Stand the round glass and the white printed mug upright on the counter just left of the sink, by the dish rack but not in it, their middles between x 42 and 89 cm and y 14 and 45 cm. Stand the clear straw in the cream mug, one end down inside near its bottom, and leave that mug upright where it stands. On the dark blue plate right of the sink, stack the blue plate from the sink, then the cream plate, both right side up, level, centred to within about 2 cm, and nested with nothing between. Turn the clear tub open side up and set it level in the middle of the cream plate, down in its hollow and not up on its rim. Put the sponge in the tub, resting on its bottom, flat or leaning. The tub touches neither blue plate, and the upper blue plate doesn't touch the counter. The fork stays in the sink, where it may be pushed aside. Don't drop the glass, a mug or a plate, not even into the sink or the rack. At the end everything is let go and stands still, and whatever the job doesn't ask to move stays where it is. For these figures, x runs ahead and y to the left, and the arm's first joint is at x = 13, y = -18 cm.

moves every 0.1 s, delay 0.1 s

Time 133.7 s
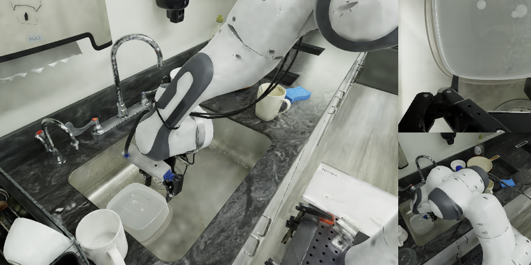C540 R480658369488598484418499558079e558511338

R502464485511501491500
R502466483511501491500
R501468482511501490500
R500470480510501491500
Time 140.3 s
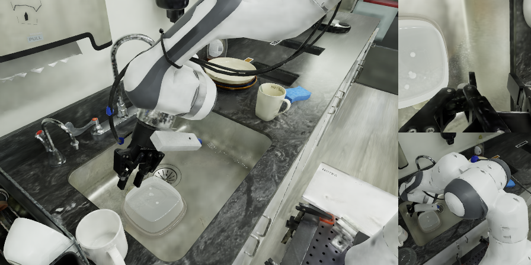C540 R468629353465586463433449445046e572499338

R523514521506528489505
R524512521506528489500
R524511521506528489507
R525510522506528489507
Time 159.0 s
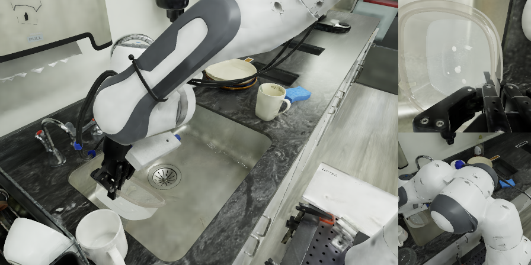C540 R460625343483597481449475418008e567499327

R514465512521503483492
R513465514522504483492
R512472515516504487492
R511480516511504491492
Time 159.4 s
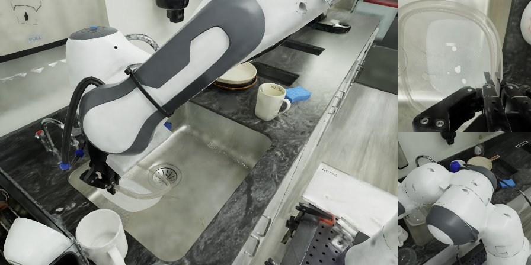C540 R461618342496600499448497415008e567497321

R511486517507504494492
R512490519505504495492
R512491517505504496492
R511491515504503496492
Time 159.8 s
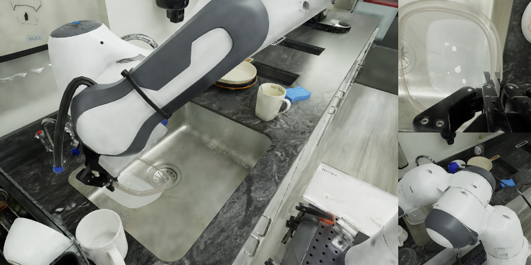C540 R461617343498600502446501416008e567497320

R509491510503502497492
R506492505502502498492
R504494502
R503497500
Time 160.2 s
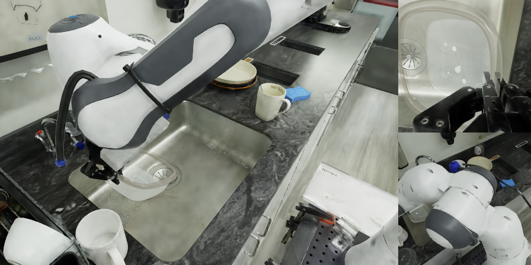C540 R463614346501600505444505417008e568497320

hold
R501502499
R501502500
R501502500
R501502500
R501502500
R501502500
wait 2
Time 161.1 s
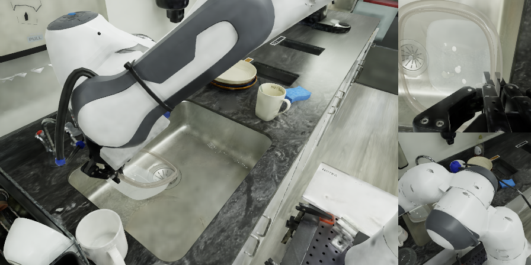C540 R464614346502600505444505417008e568496319

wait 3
R506497513501499500492
R513494526502498499492
R519491537503497499492
R523488542503496498492
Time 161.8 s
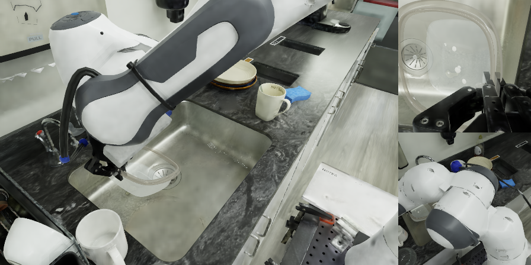C540 R466614351502600507444507417008e569496320

R526486542503496498492
R527486540503495498492
R527486538503495497492
R527486538503495497492
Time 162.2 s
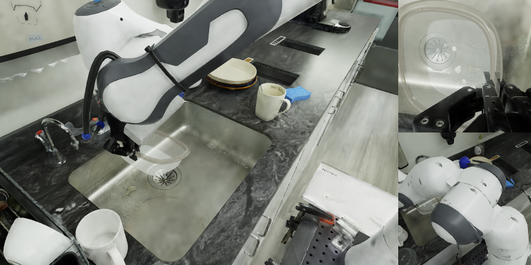C540 R472611365504599511447512416008e572494323

R527486538502495497492
R527487539502495497492
R527487539502495497492
R526487539503495497492
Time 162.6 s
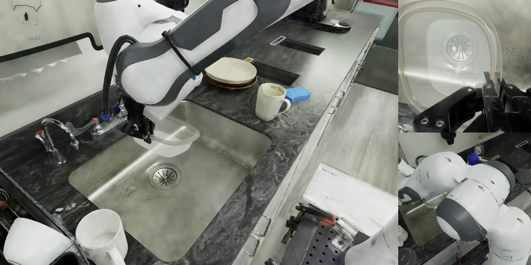C540 R479608378506599515449516415008e575493324

R526487538503495497492
R525487538503495497492
R525488538503496497492
R526488538503496497492
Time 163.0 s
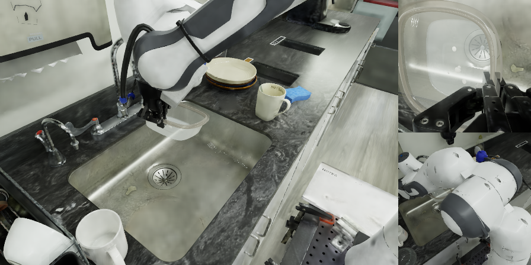C540 R486605391508598519452520415008e578492326

R526489539502495497492
R525489539502495497492
R525489539503495497492
R523489540503495497492
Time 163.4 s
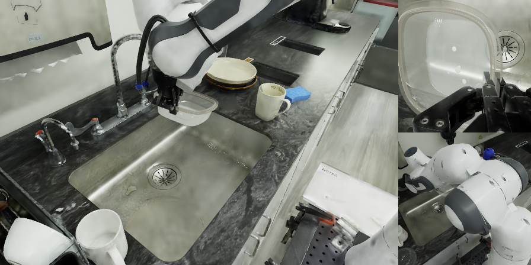C540 R494603403510597523455525414008e580492328

R522490540503495497492
R520491541503495498492
R519491543503495498492
R517491545504495499492
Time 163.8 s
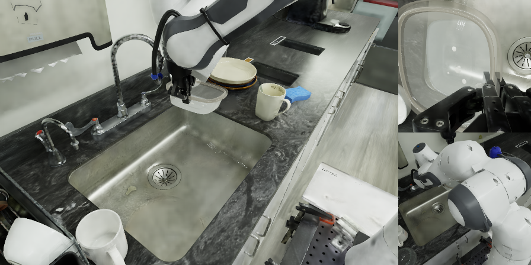C540 R502601414513596525458529414008e582491331

R515493547504495499492
R514495547504495499492
R513498548504494499492
R512501550505494499492
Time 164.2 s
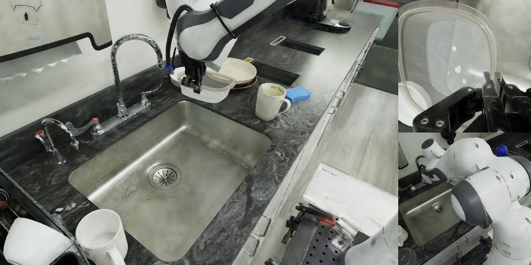C540 R510599426514595529461532414008e583492333

R512503551505494499492
R512504551505495499492
R512505552505495499492
R511505552505495499492
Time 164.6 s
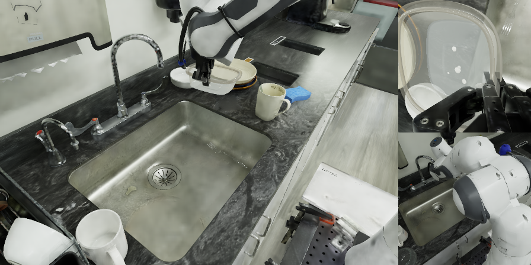C540 R517600439515593533463536414008e583493337

R511505552505494499492
R512506553505494498492
R512506553505494498492
R512506553505495498492
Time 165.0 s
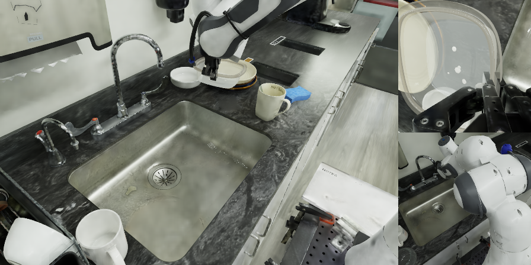C540 R524601452515591537467540415008e582495341

R512507554505495499492
R512507554505494499492
R512508555505494498492
R513508555505494498492
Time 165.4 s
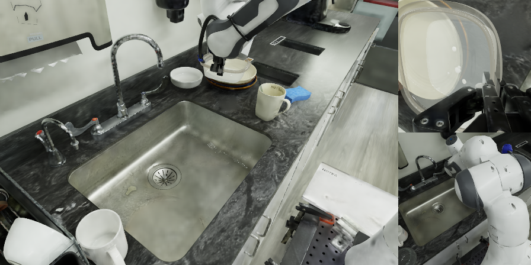C540 R531603464515590541470544415008e581498346

R505506542504495499492
R504506539504496499492
R503505536504496499492
R503504536504495499492
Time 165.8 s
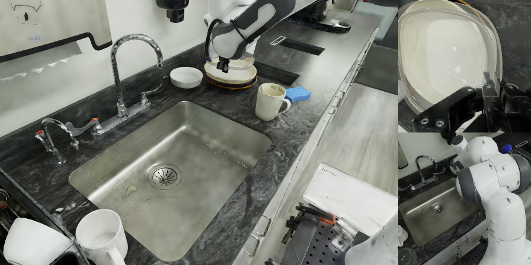C540 R535605474516588544472547416008e580502351

R501503530504496499492
R501503528503496500492
R500503526503496500492
R499503525503496500492
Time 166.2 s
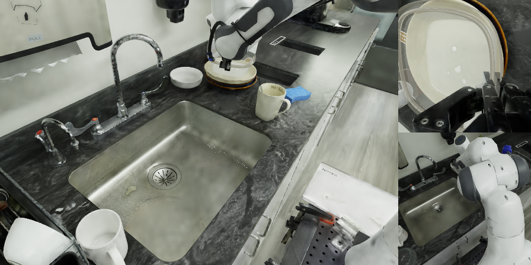C540 R538605479516587546474548417008e579504354

R499503524503497500492
R498503522502497500492
R498503521502497500492
R498502521502496500492
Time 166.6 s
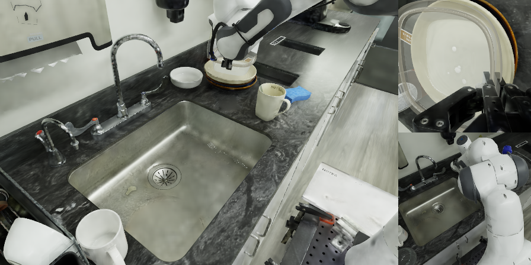C540 R539606482516587547474549417008e579505355

R498503521502496500492
R496502518502497500492
R495502515502497500492
R493502513502497501492
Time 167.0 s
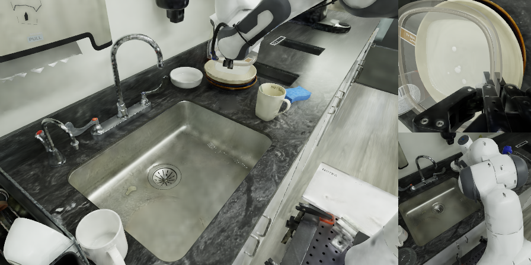C540 R540606485516587547475550417008e579506357

R493501512502497501492
R494501511502497500492
R495501511
R496501510
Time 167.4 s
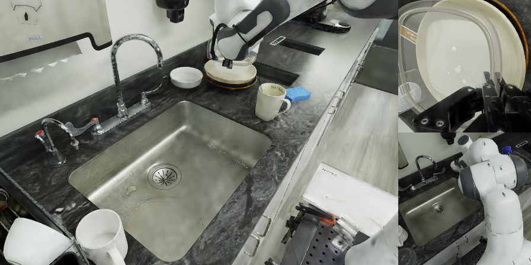C540 R540606486516586548476551417008e579507357

R497502507
R498501504
R498500501
hold
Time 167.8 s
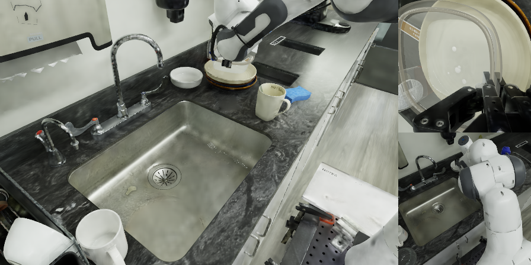C540 R539607488515585550477552418008e578508358

R499499499
hold
R500500498
R501500498
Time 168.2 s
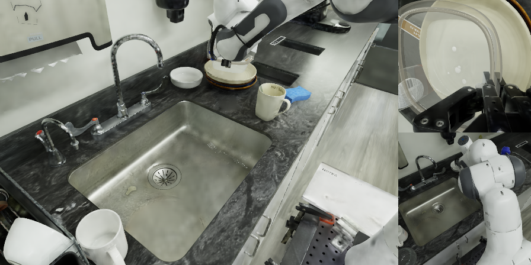C540 R539607488515585550477552418008e578508359

R501500498
R501500498
R501500498
R501499498
R502508500500500501492
R503514502
R503517503501500501492
R502520502
R500519501
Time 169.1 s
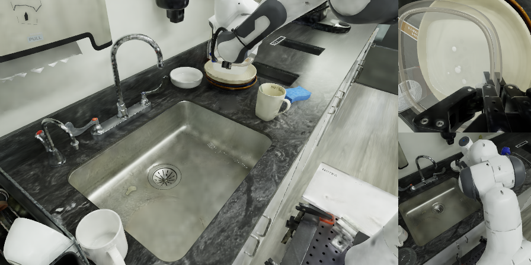C540 R539610489515586550478552417008e578509360

R500517500
R500514500
R500510500
R501509500
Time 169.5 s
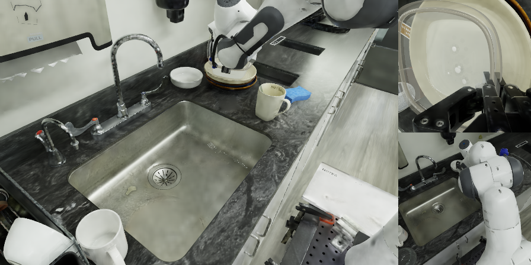C540 R539614489514586550479552417008e577511361

R501508500
R501509500
R501510500
R501508500
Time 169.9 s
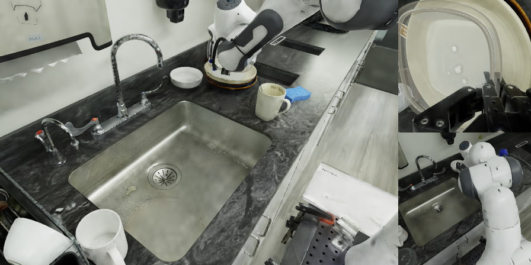C540 R539616489514586550479552417008e577512361

R501506500
R501505499501502502517
R501505499501502501517
R501505499501501501516
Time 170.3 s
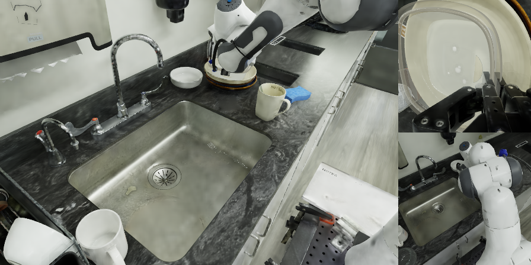C540 R539617489514585550477552418017e577512362

R502503499501501501508
hold
R501498500
R500497499
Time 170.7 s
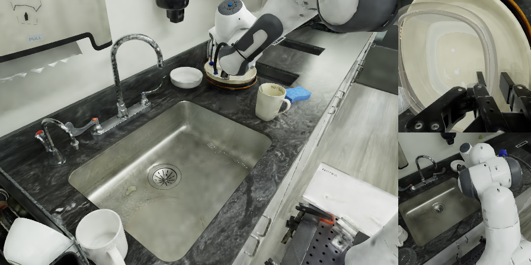C540 R540618489513585551476552418025e577513362

R499497499
R499498498
R499498498
R500498499
